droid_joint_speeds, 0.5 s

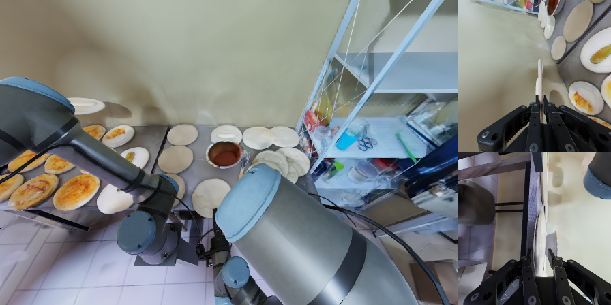R joints 44 -121 -138 -79 35 71, 124 76 13, 96 21 -20, 20 4 98, 39. L joints -10 -116 -69 -135 30 234, 448 773 371, 77 -54 -34, -28 19 -94, 10. Camera -111 1 771, 62 1 -78, 1 -100 -1

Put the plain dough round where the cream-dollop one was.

[0.00, 0.14, -0.01, -0.13, 0.00, 0.00, 1.00, 0.00, 0.00, 0.00, 0.00, 0.00, 0.00, 1.00]
